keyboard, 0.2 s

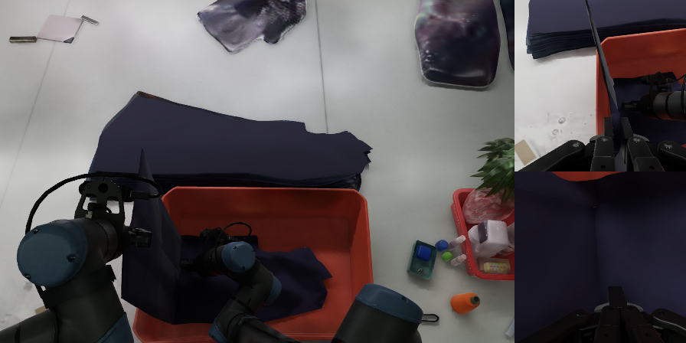R -212 1228 308, -56 82 11, 82 56 -3, 0. L -254 747 259, -2 91 41, 99 7 -10, 9. Camera 1277, 0 88 47, 100 0 0

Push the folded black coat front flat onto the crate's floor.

R> d22 r31 s2 x1 L> x9
